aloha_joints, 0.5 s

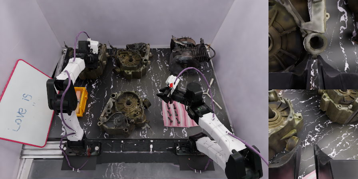R joints 20 51 27 7 -36 -15, 255 -118 186, 54 81 -24, 84 -53 12, 24. L joints -3 110 89 -29 4 6, 491 267 124, 64 -12 -76, -18 -98 0, 9. Camera -183 18 949, 51 0 -86, 0 -100 0
[-0.057, 1.922, 1.555, -0.498, 0.076, 0.112, 0.11, 0.348, 0.884, 0.469, 0.129, -0.625, -0.266, 0.28]

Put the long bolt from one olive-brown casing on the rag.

[-0.117, 1.912, 1.534, -0.469, -0.166, -0.166, 0.00, 0.305, 1.144, 0.556, 0.602, -0.893, -0.261, 0.28]
